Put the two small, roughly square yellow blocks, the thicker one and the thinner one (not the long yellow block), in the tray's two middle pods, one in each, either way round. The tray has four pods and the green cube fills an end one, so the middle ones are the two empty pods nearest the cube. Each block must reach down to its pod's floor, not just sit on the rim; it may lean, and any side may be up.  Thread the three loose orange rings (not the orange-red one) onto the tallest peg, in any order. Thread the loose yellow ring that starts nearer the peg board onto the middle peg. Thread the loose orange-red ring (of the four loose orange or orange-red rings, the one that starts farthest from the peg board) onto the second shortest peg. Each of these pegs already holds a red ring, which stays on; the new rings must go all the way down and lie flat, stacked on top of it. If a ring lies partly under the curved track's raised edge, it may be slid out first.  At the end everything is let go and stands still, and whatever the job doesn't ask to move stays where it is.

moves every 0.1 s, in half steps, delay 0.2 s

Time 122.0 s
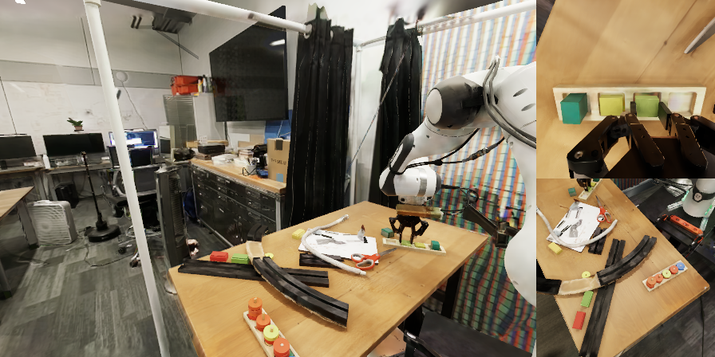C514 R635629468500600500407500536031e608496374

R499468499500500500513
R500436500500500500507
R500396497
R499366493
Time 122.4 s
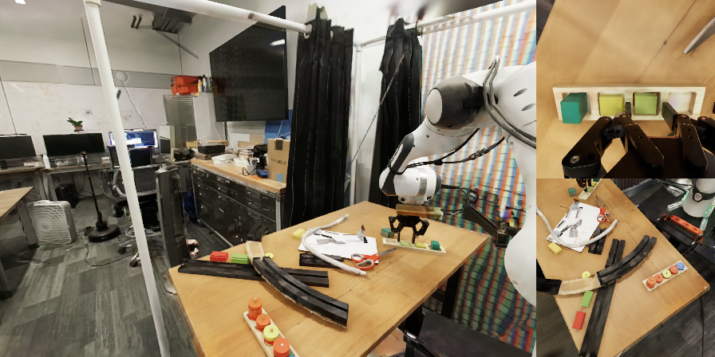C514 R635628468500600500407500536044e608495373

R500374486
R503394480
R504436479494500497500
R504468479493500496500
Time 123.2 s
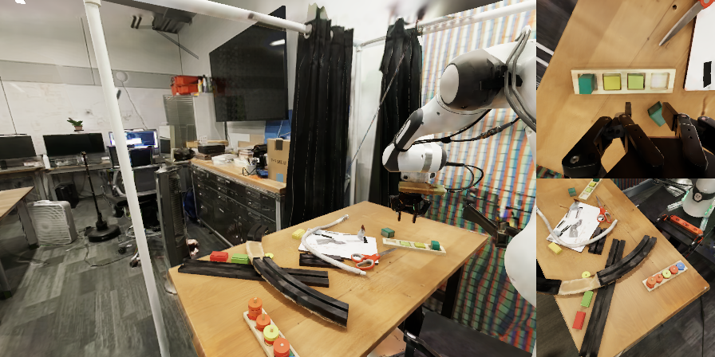C514 R635607470498600504407497536044e608487365

R501494482494502497500
R501494487
R500494492
R499494496
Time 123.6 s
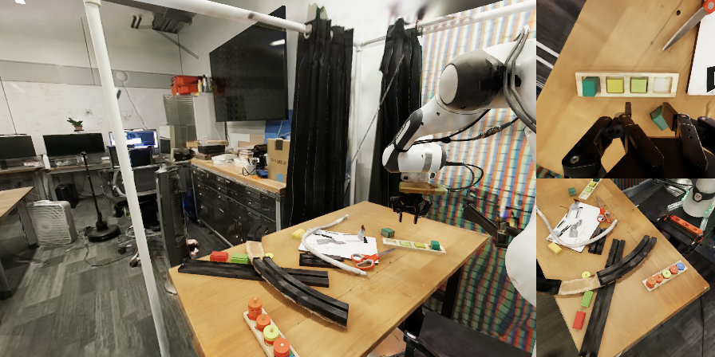C514 R635607468500600501406499535044e608487365

R497496497
hold
hold
hold
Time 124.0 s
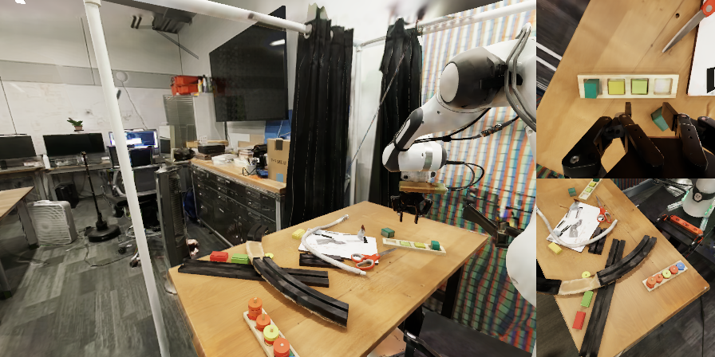C514 R635607467500600500407500536044e608486364

hold
hold
hold
hold
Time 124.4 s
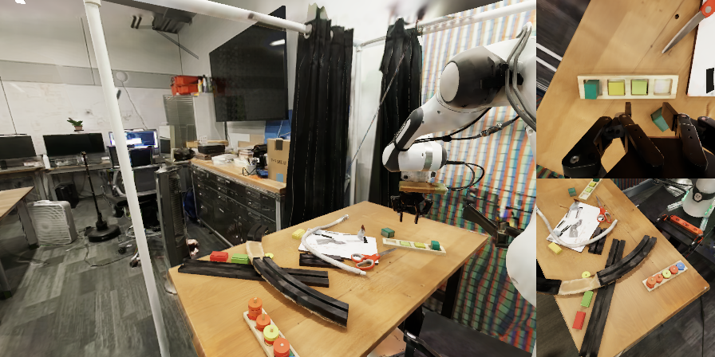C514 R635607467500600500407500536044e608486364

hold
hold
hold
hold
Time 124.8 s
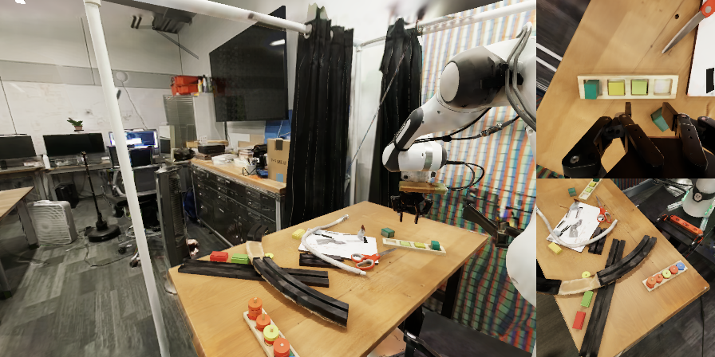C514 R635607467500600500407500536044e608486364

hold
hold
hold
hold
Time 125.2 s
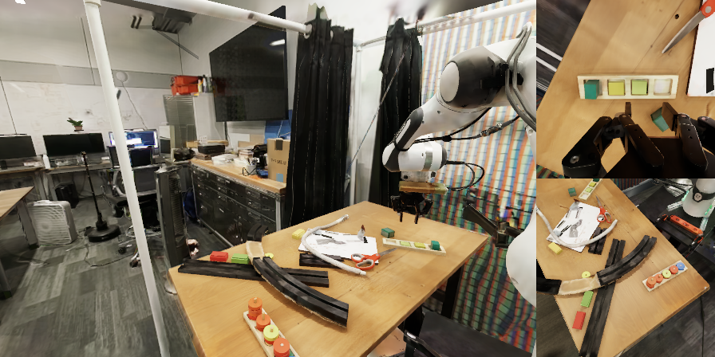C514 R635607467500600500407500536044e608486364

done
